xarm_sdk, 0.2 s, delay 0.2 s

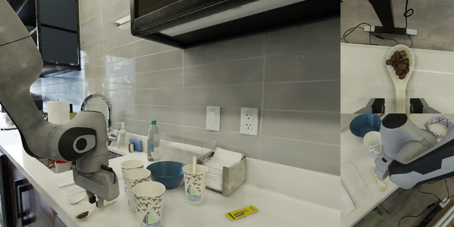R 458 146 35, 0 -1 -100, -8 100 -2, 27. Camera 180 -421 367, 74 67 -9, 67 -74 0
arm.set_servo_cartesian([457.6, 146.4, 34.8, -179.1, 0.2, -175.3])
arm.set_gripper_position(298)

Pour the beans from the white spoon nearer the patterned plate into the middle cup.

arm.set_servo_cartesian([459.7, 150.1, 14.0, -180.0, -0.2, -175.4])
arm.set_gripper_position(311)
